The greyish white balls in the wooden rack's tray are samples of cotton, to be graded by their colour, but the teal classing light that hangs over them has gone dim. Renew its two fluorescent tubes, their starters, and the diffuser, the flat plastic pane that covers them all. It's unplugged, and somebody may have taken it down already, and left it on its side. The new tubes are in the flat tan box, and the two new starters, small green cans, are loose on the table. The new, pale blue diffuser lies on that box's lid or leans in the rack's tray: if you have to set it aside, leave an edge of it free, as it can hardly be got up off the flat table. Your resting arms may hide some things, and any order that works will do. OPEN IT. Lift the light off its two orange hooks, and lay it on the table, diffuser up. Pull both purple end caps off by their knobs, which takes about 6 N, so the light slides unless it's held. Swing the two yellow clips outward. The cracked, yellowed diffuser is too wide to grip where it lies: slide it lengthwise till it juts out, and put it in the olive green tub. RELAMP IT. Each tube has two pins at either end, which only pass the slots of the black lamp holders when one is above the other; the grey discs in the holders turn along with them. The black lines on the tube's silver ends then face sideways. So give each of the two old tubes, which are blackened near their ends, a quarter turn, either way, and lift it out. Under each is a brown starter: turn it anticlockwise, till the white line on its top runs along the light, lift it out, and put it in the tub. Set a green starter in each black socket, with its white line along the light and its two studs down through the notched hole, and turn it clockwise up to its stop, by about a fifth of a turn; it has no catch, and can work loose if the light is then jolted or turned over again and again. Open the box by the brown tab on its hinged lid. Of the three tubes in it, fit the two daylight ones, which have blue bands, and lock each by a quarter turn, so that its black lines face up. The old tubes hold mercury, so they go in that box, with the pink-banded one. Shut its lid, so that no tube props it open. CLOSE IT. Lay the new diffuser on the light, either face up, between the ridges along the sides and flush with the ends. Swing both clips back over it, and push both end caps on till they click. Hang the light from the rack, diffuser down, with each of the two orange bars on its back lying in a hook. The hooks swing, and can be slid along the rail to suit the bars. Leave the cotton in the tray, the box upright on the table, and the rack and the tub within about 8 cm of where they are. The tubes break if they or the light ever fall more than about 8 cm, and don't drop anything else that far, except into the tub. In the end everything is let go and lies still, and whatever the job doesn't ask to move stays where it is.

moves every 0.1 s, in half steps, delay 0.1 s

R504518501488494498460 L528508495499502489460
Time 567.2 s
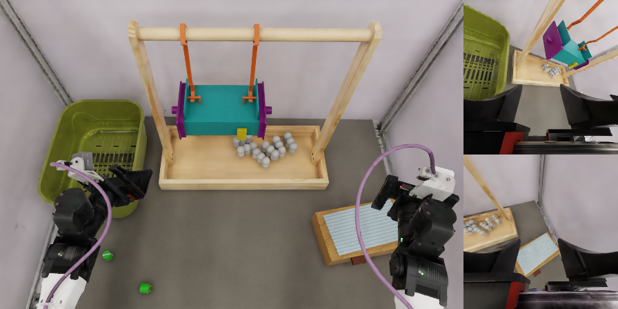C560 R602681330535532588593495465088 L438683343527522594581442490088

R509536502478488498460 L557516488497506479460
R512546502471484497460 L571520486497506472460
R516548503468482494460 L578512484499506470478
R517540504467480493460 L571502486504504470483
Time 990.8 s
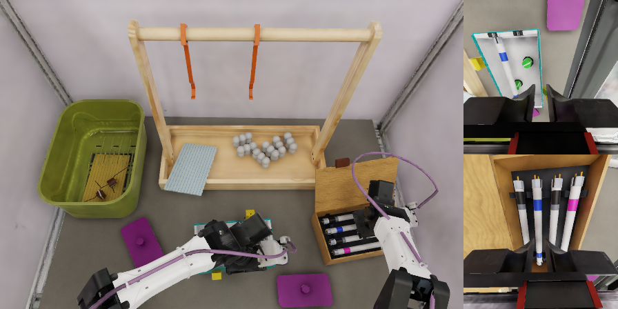C560 R598748330535591523516519403025 L506730298533594502505500400026

R497492503526494506500
R495492509519492505500
R494494513515492504500
R494496511510492503500
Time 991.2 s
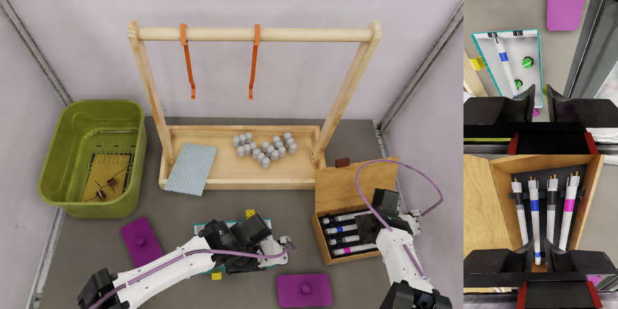C560 R598748329534589530515526405025 L506730298533594502505500400026

R495498506509494505500
R495498503507494504500
R495498503507494504500
R496498502506496502500
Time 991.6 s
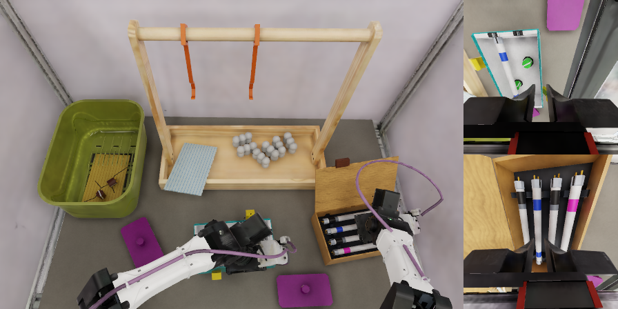C560 R598748329532589533516529406025 L506730298533594502505500400026

R499496504
R500498503
hold
hold
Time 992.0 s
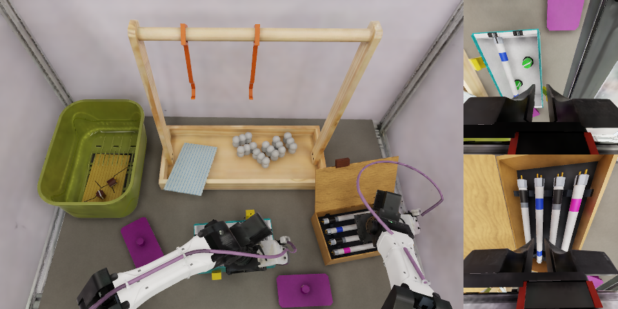C560 R598747330531588536518531407025 L506730298533594502505500400026

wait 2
R499504486481502497500
R498508475465502495500
R497504482450502492500
R500498497442502488500
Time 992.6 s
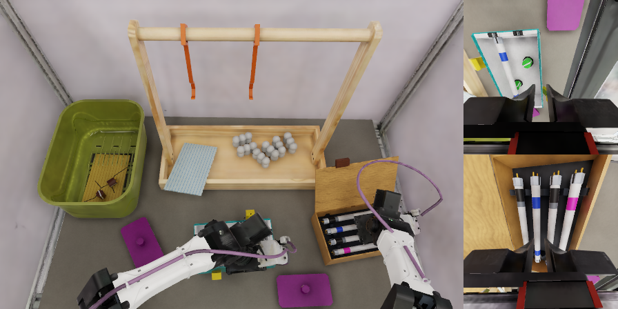C560 R597748328531590530518525405025 L506730298533594502505500400026

R500498497452502489500
R502500488461504488500
R504500480465506489500
R506498489468506489500
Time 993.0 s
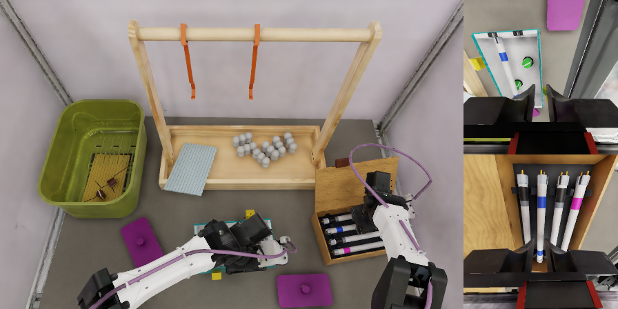C560 R597748331533593514521507402025 L506730298533594502505500400026

R506496502471504489500
R504498501472504490500
R502498494476504491500
R503498490484504492500
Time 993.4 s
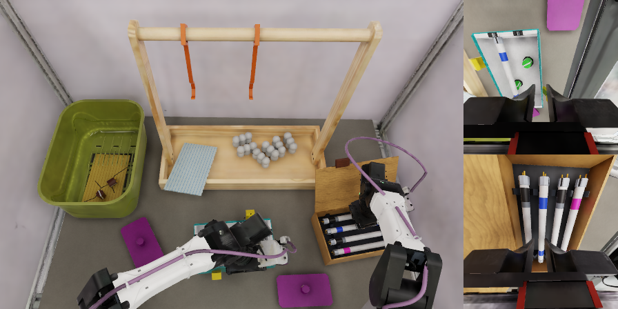C560 R597747333535594504521497402025 L506730298533594502505500400026

R504498485488504493500
R506498487489504494500
R505496491491504492500
R505498491491504492500
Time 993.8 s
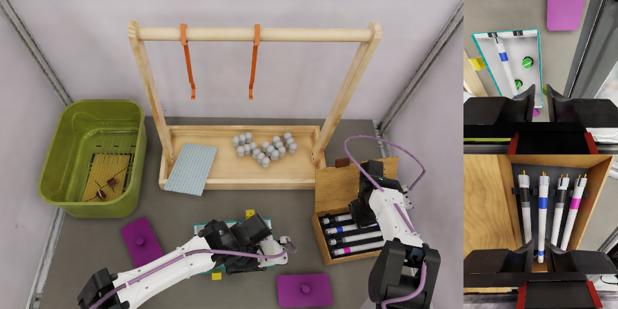C560 R597747333535594502521494402025 L506730298533594502505500400026

R505498494492504494500
R503500497495502496500
hold
hold
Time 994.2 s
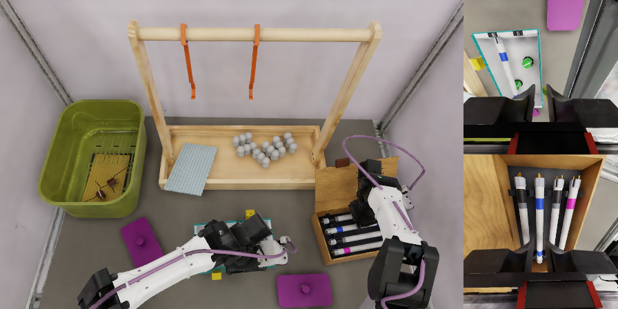C560 R597747332538593498519490402025 L506730298533594502505500400026

hold
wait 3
R501500514519498503500
R502500525535498505500
R503500515549498510500
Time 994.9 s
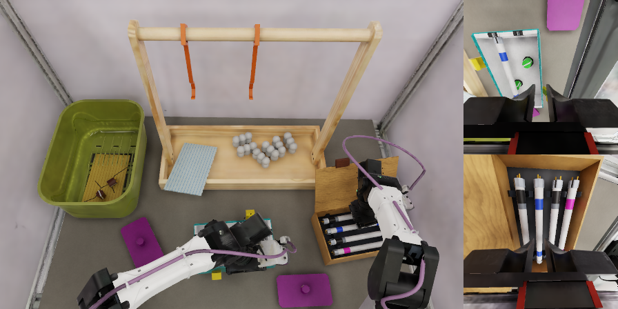C560 R597747332539592499518491402025 L506730298533594502505500400026

R502492504559498513500
R503486503558498512500
R502486510551496511500
R497492516542494509500
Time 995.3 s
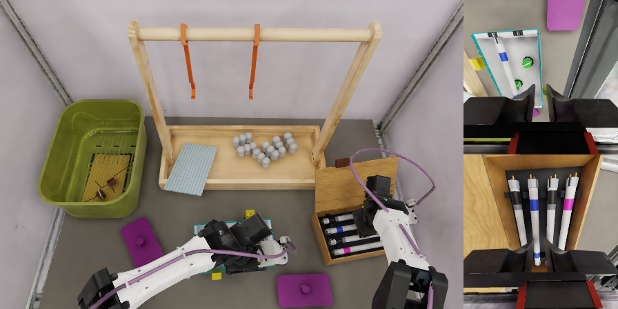C560 R598747329536591519515515402025 L506730298533594502505500400026

R494500511535492508500
R494502501532494508500
R495496503526494506500
R497490510522492505500
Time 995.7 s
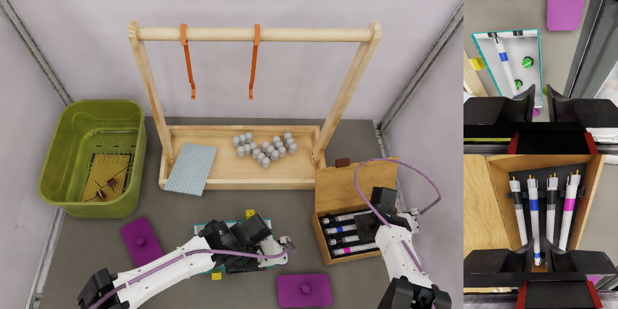C560 R598749328534589529515526404025 L506730298533594502505500400026

R497490513516492503500
R495496509512492505500
R495498503510494503500
R496498502509494505500
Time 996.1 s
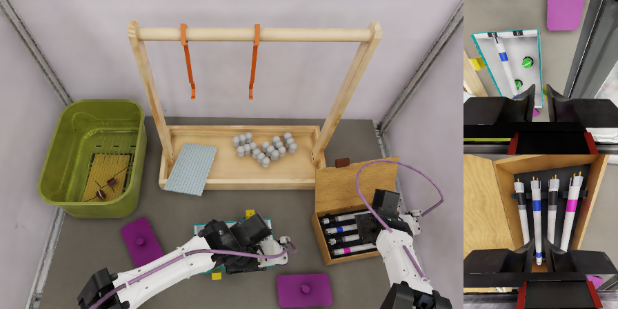C560 R598748329533588533515529406025 L506730298533594502505500400026

R496498502507494504500
R498496506506496502500
R496498505
hold
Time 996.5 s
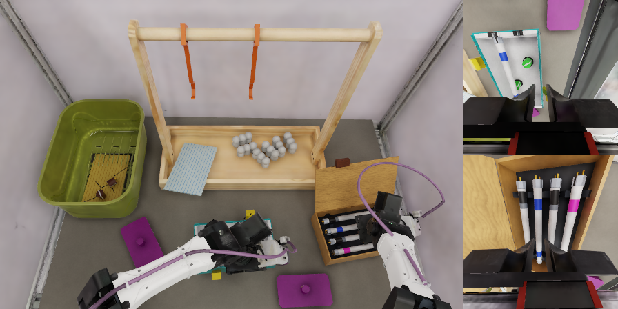C560 R598747330531588536517533407025 L506730298533594502505500400026

hold
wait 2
R500504487483502496500
R498506475465502495500
R498504483448502491500
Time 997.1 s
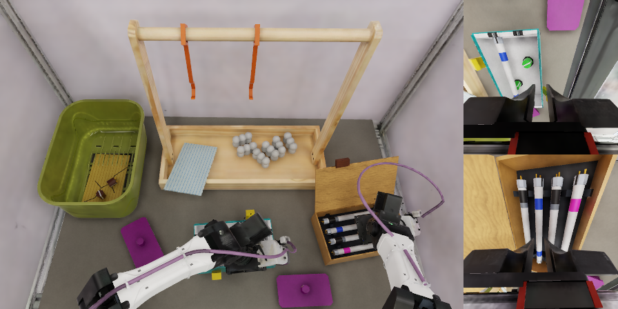C560 R598748329531588535517531407025 L506730298533594502505500400026

R500498497441502487500
R504500495452504489500
R506502487459506490500
R509502476464508491500
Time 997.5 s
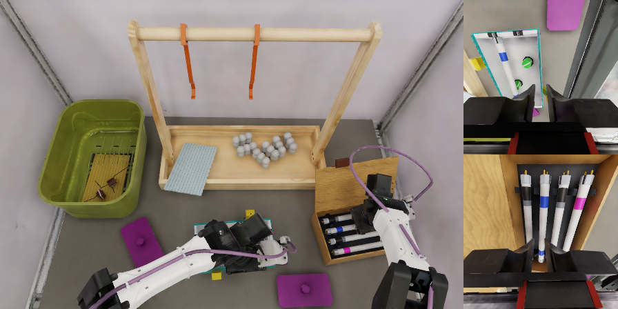C560 R596747332532593519521512403025 L506730298533594502505500400026

R509496492468506489500
R507496501468504489500
R504498501468504489500
R507498495474504491500
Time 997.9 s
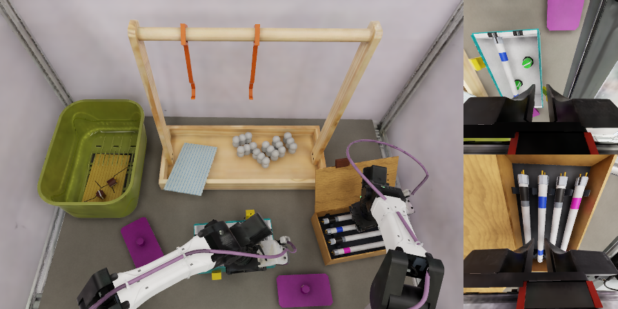C560 R596747333534594508521500402025 L506730298533594502505500400026

R507500488479506491500
R508498481485506493500
R507498485488506493500
R508498491491506492500
